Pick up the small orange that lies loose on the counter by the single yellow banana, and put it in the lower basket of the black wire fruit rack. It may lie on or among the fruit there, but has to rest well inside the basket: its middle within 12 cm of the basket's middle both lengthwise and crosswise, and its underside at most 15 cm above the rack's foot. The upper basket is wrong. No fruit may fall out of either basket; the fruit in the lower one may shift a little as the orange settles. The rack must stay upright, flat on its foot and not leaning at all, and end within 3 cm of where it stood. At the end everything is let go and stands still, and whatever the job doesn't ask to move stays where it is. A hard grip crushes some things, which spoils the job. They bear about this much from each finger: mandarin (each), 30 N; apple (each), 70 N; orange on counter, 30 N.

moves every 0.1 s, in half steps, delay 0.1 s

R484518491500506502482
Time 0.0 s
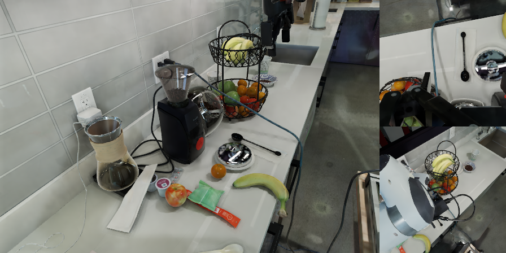C533 R565557429522597509436521426088e632487337

R469536483500512502482
R449554474502520504485
R435568467502526508495
R429574465502530508500
R449554476502524506500
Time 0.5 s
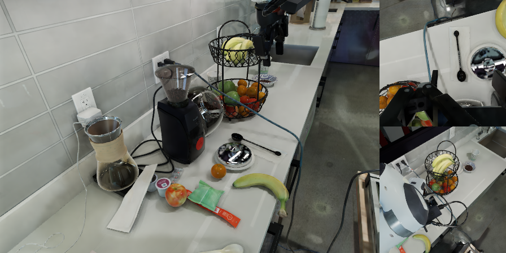C533 R559564425521597507429521432070e630487337

R449554478502526508500
R447556478502530510500
R441562471501534512500
R437570469502538510500
R435574467502540510500
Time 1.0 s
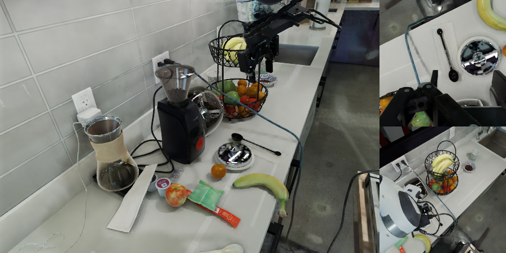C533 R550575420518598505418518446070e626487340

R439570471502538510500
R439572471502540510500
R441572471501542512500
R447566474500538510500
R447568472500538510500
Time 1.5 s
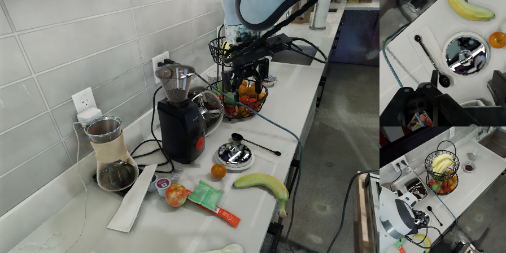C533 R540588415514599502407514467070e621488342

R445572472502540510500
R447568474502538510500
R447574472502538510500
R449578472500540510500
R451578474500540510500
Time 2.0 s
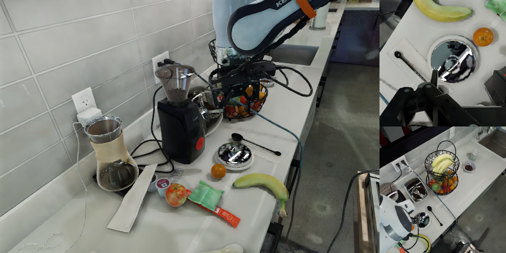C533 R531601410509600501401509489070e615489345

R451582476500538510500
R453586476500536510500
R453588476500536510500
R463568480500528508500
R469568483500524506500
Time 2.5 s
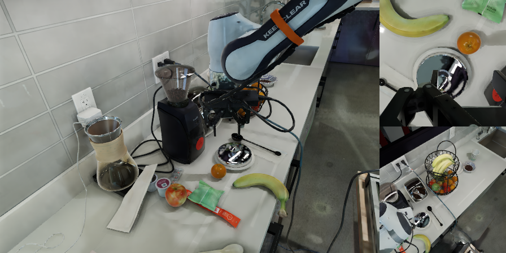C533 R523616406504600500401504510070e608492349

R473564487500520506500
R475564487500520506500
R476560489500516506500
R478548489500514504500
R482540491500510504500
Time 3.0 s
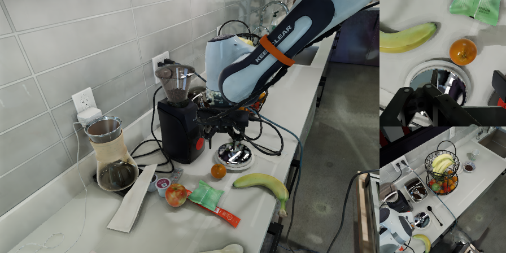C533 R520629404501600500402501521070e602495352

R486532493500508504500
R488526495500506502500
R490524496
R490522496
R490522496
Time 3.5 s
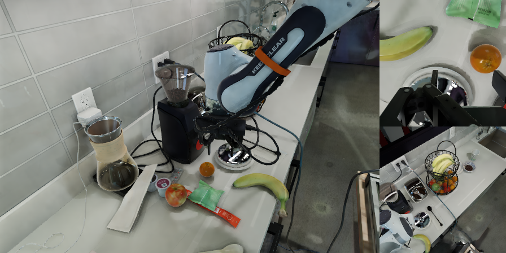C533 R519633403501600500403501523070e599497354

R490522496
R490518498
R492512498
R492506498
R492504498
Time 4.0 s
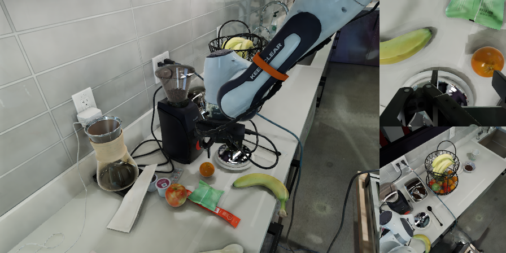C533 R519636403501600500403501523070e598498355

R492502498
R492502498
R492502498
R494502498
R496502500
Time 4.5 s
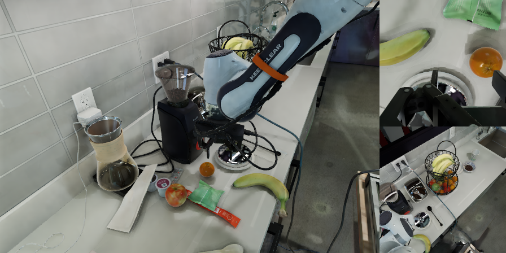C533 R518636403501600500403501524070e597498355

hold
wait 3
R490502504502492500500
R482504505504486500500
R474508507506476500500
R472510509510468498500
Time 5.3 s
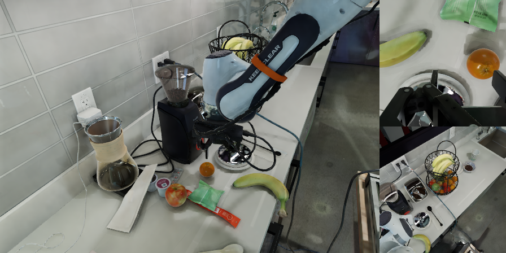C533 R516636403500600501403500523070e596498355

R469514511512464497500
R469518513512462497500
R467532515510466496500
R465546518508472498500
R473558519506480498500
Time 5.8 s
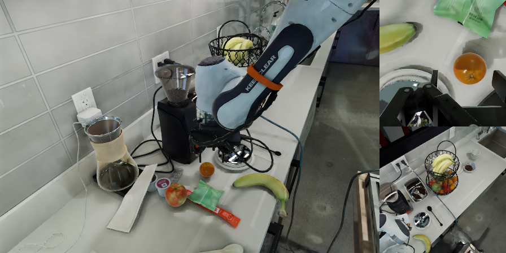C533 R511639403499600506400499506070e592501356

R479566519504486498500
R487558517504490498500
R493546518504492498500
R495526516504492498500
R499510516504492498500
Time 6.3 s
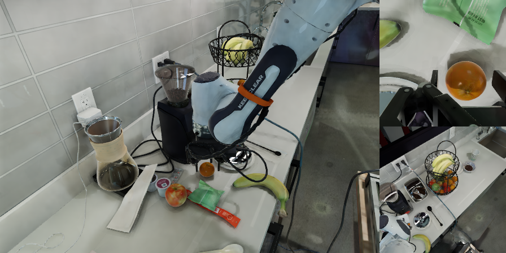C533 R508650404499600507400499501070e586507359

R499500514504492498500
R501496514504492498500
R501496512504492498478
R503496512504492496478
R504498510504494498481
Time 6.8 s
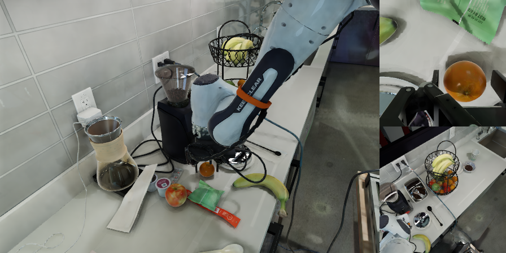C533 R507651405499600507400499500063e585508360

R504498506502496498491
hold
hold
hold
hold
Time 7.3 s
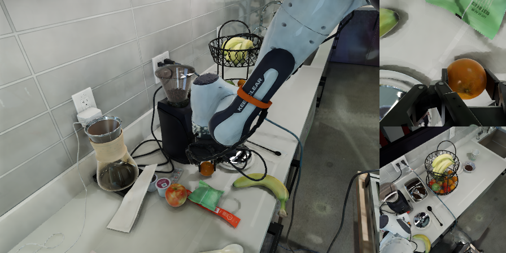C533 R507650406499600509400500498048e586507360

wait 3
R502488496
R502476496
R502448494
R502422492
R502396490
R505384486
R507410484
R507442484
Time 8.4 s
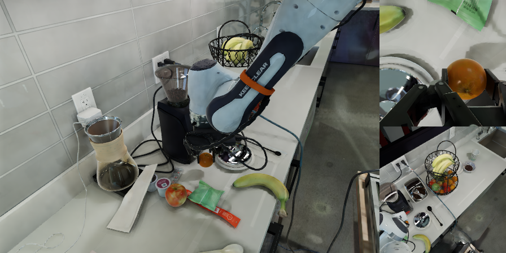C533 R507638406500600510400500498048e590503357

R509472482
R511492482
R511498484
R509496484
R505492486
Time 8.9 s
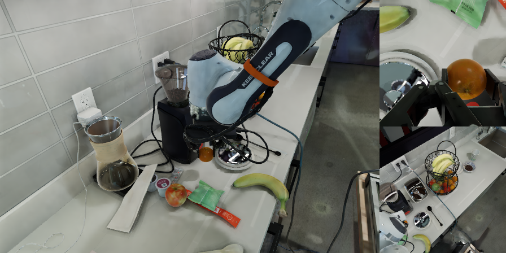C533 R507634405500600510400501498048e593500355

R502490490
R502490496
R504494500
R504498502
R502502502
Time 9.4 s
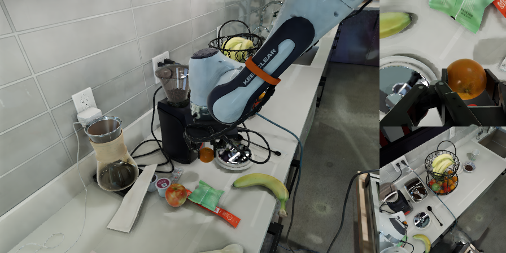C533 R507633404500600509400500498048e594500354

hold
hold
hold
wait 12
R498500504
R498498504
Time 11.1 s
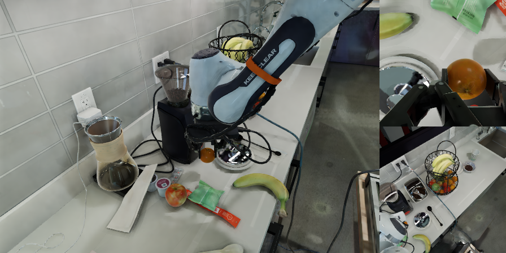C533 R508633404500600508400500498048e594500355

R498498504
R515488517502496502500
R533478529504494504500
R552468544508488506500
R570458553510486508500
R580452554512482511500
R586452552514480511500
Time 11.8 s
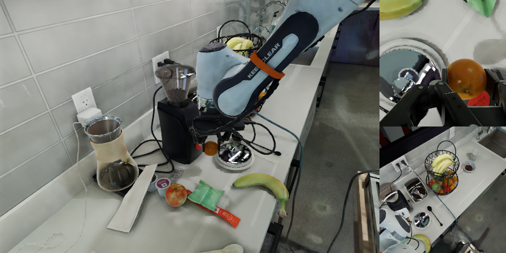C533 R513630412498599510400498493048e597498355

R588454550515478513500
R588456548517478513500
R571466531514482511500
R569468531514482511500
R569468535516478511500
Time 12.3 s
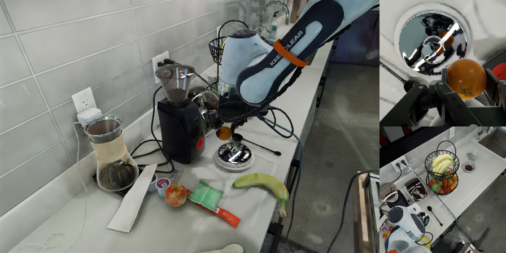C533 R525624423490598516402493481048e607494354

R574466545515476513500
R565472533514482511500
R565472535513482513500
R564472537513478515500
R570470545515476515500
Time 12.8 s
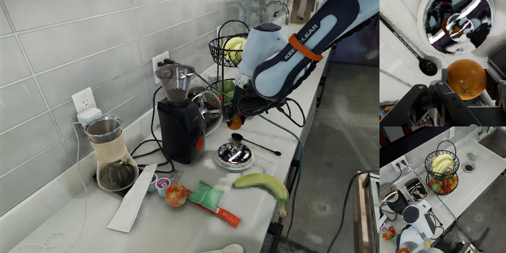C533 R535620433483596522406490469048e613491352

R560476537514482511500
R562476539516480511500
R562476541517478513500
R570474551519474515500
R560478541518480511500
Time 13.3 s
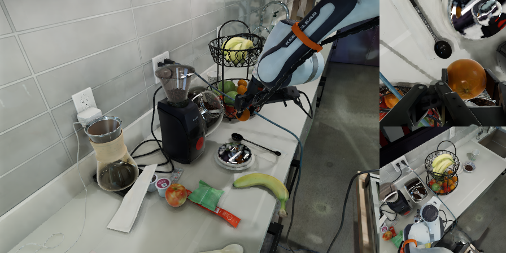C533 R546617444470592525413485454048e617490352

R562476545518480509500
R564476551520478511500
R567474561521474513500
R554476552518480509500
R554478556516478509500
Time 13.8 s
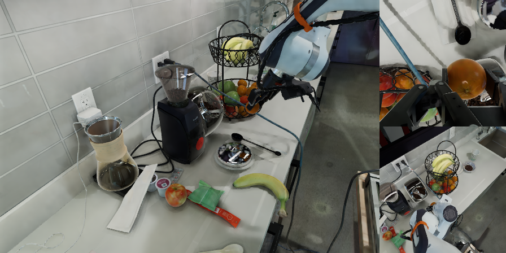C533 R556615452461588529420484443048e618490353

R553480560516476511500
R559482569517474513500
R549488558514480509500
R551492564514482509500
R551496566514480509500
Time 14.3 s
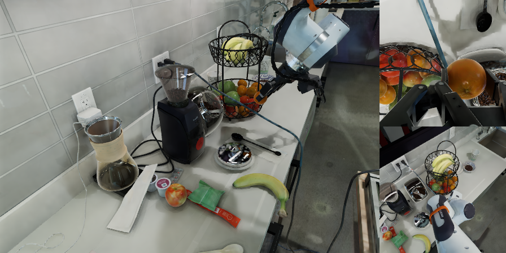C533 R565611462451582530430484430048e621491355

R555496575516476511500
R549500562512482509500
R551500568514482509500
R551500570514482509500
R553500578516478509500
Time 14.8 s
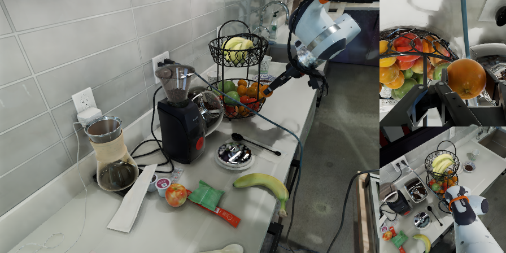C533 R574610473442576529442486420048e622493362

R545502566512484507500
R547504570512484507500
R545504574512482509500
R548504582514480511500
R543506570510486506500
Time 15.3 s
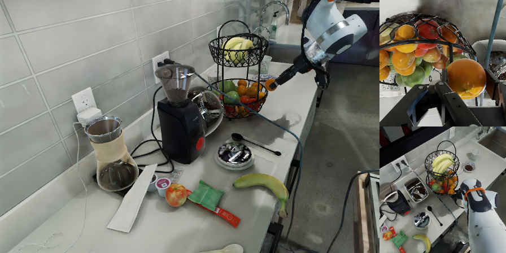C533 R582609486432569526455490411048e623497372

R545508574510486506500
R541508578510484506500
R542506588512482509500
R537508574510486504500
R539512578508486504500
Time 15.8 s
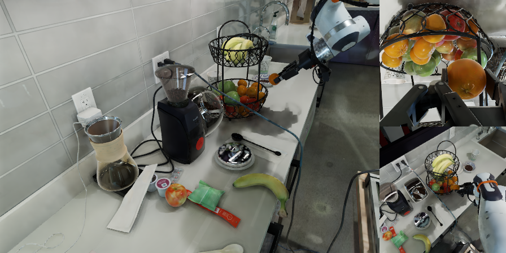C533 R590608499426563524465494407048e625504383

R534514584508486504500
R536512594510484504500
R531514577506486502500
R525516577504490502500
R517518575502492500500
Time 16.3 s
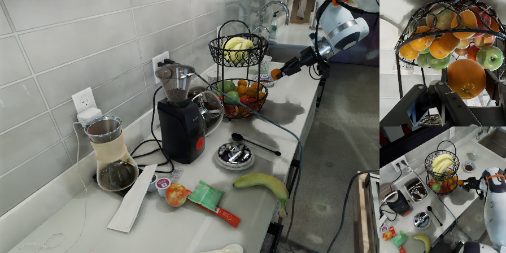C533 R595609512421558521472497404048e628514394

R511514573502492498500
R509512568500494498500
R507512556
R506512546
R502510538
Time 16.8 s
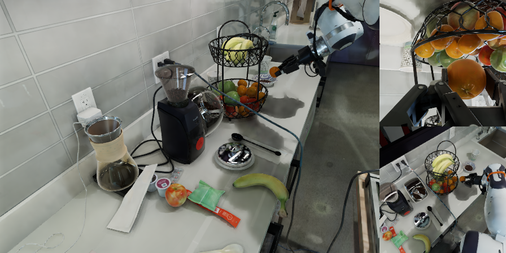C533 R596610522420557520476500403048e629523401

R501508532
R501506528
R501506526
R501506524
R501506522
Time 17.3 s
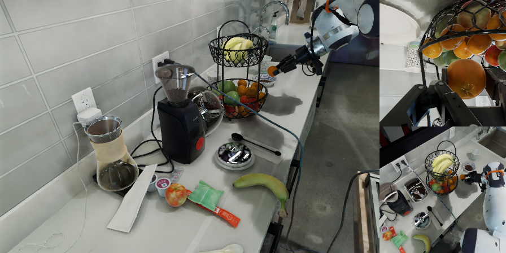C533 R595611527420557520476500403048e629528404

R503506516
R505506512
R506504506
R506504504
R506502502
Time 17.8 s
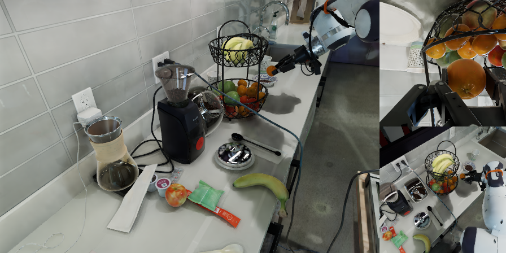C533 R595611529420557520476500403048e630531405

R506502502
R504502502
hold
hold
hold
